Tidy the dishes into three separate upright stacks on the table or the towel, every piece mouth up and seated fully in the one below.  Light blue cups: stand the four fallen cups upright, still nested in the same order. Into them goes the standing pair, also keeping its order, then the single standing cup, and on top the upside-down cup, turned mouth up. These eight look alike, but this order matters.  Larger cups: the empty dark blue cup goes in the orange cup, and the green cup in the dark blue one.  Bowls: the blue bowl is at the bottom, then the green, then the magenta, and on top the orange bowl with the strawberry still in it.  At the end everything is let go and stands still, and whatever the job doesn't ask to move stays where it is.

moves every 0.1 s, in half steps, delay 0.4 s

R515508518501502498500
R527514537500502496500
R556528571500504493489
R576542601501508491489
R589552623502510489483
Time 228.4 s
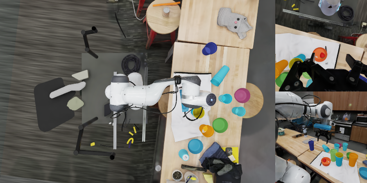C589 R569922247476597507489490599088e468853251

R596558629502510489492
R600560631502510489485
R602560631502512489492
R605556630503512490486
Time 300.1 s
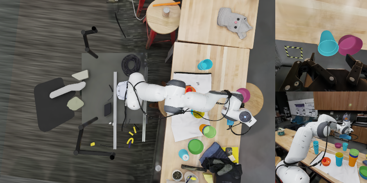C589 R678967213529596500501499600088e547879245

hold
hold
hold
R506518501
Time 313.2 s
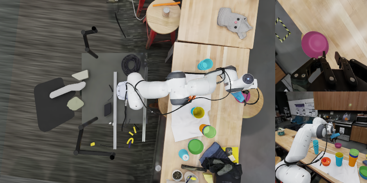C589 R680981256518597482433525569033e553886258

hold
hold
hold
hold
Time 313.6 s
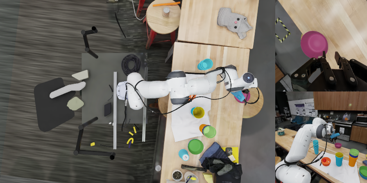C589 R680981256517597481432526569033e553886258

R501518498
R505536496
R509556492
R516570488
R522568490
R524562491503500495500
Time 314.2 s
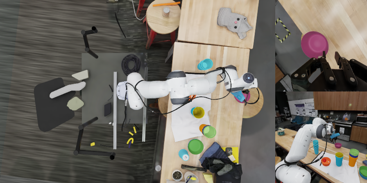C589 R679982255517597481432526569033e554887258

R526548492504500493500
R523538492504500493500
R521522496504500493500
R517512498504500493500
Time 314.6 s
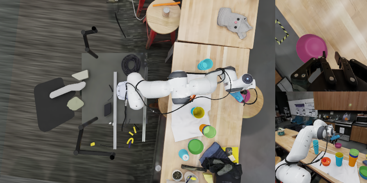C589 R679992254515597480432524569033e556891258

R516504500504500493500
R513502501503500495500
R513502501503500495500
R512502500503500495500
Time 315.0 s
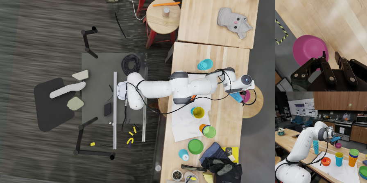C589 R681997253515597480432525569033e558894258

R509504501
R505504499
hold
hold
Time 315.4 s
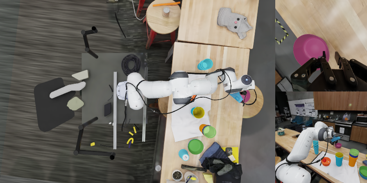C589 R682996253516597480432525569033e558895258

R500500504
R497498505
R497498505
hold
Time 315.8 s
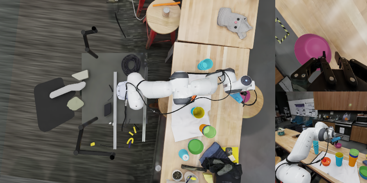C589 R683997252518597481433526569033e559895258

hold
hold
hold
R498498499500500500468
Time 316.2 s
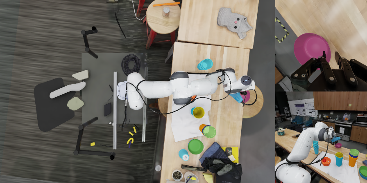C589 R683997253518597481432526569033e559895258

R498498499500500500468
R498498499500500500471
R498498499500500500480
R497496501500500500489
hold
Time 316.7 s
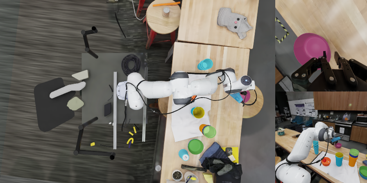C589 R683997253518597482433525569016e559895258

R497474501
R498452499
R489418482
R481392466
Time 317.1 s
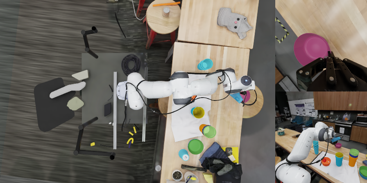C589 R683997253518597482433526569004e558895257

R463370440
R450360423500504507497
R439358409500506507497
R434360406500508507497
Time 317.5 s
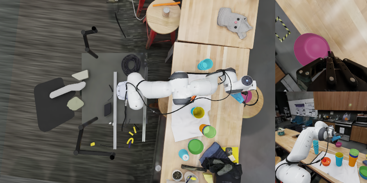C589 R684988251520596482433527569004e556891256

R429368406500508507497
R426374404500508507497
R418388398500508507497
R411398391500510507497
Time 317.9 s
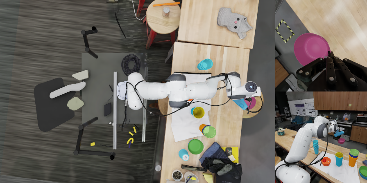C589 R680966238520596481435527571003e550882252

R401414383500510507497
R392426380501510505497
R384442378501508505497
R376452378501508505497
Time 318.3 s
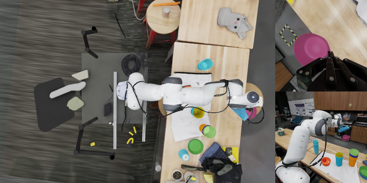C589 R672947222518596480437527573003e541873248

R368466380501508505497
R367474382501510505497
R365486385502510504497
R367492386501508503497
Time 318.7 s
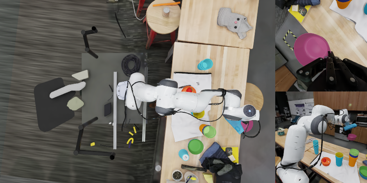C589 R659936201517596479440526576003e531865244

R368506389502508501497
R369514390501508498497
R370534397501508498497
R371548403501508498497
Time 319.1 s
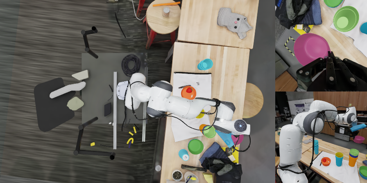C589 R640933182513597479443525579003e521860242

R375574421501508498497
R380594436499508497497
R393616461499506497497
R404632479499506497497
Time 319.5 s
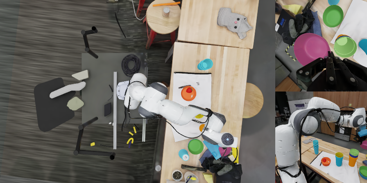C589 R620936163511597479447524581003e512857240

R419636500
R431636511
R452610516
R467586513498502499497
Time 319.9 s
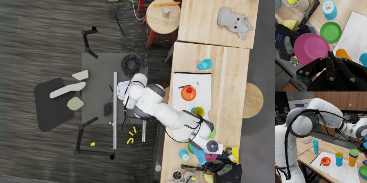C589 R604953154510597479450523584003e508856239

R485548503
R497520494
R503502488
R504494486
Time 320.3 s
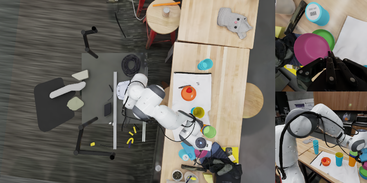C589 R594973157510597480451523584003e508856238

R504494486
R503496488
R505496491
R505498496
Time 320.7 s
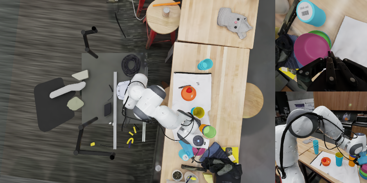C589 R593976158510597480451523584003e509856238

R506498497
R504500498
hold
hold
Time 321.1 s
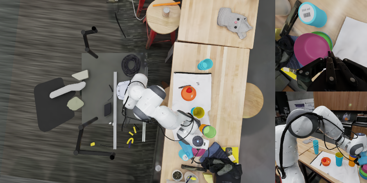C589 R593975157511597479452524585003e509856238

hold
hold
hold
hold
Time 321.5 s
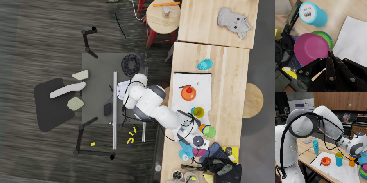C589 R593975157511597478452524584003e509856238

hold
hold
R499522502503500499497
R499546502504500500497
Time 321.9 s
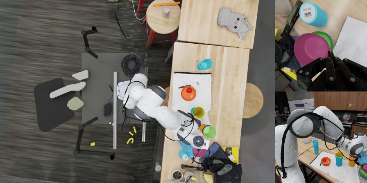C589 R593976156510597478452524584003e510857237

R499562502
R502570501
R502562501
R502550504
R502530504
R501514505503498495497
R501504505503498495497
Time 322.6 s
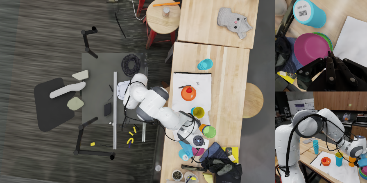C589 R593984156508597479452523585003e514858235

R501500505503498495497
R501500505503498495497
R501500505503498495497
R499500506
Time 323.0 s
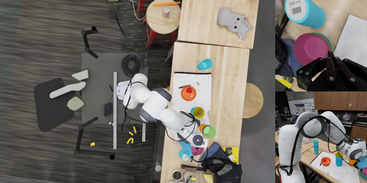C589 R593988156508597479452522585003e517860234

R499500506
R497500505
R497500505
R497498505
